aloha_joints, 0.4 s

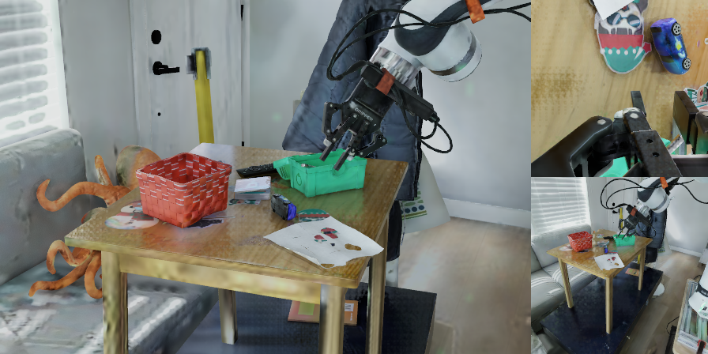R joints -3 -17 -4 -141 41 144 36, 540 1 94, 46 36 -81, 80 22 56, 27. Camera 300 1217 486, 27 -90 -33, -96 -29 0
[-0.045, -0.301, -0.063, -2.468, 0.710, 2.520, 0.627, 0.31]

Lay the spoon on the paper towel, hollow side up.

[-0.174, -0.217, -0.043, -2.257, 0.488, 2.249, 1.107, 0.22]
